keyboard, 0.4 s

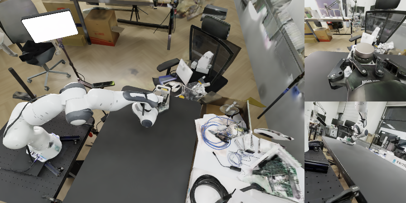R 36 1090 829, 22 38 90, 97 -1 -23, 64. Camera 1188, -1 81 58, 100 1 0

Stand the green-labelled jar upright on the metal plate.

> f2 w1 x24
